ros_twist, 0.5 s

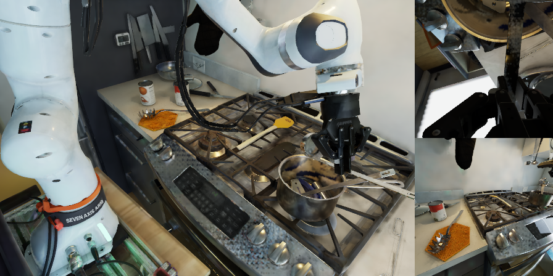R 420 -449 245, -24 -39 -89, 85 -52 0, 16. Camera -83 -522 629, 58 57 -58, 69 -73 -2

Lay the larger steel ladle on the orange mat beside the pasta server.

twist: {linear: {x: 0.003, y: 0.001, z: -0.001}, angular: {x: 0.00, y: 0.01, z: 0.00}}
gripper: {position: 0.000}
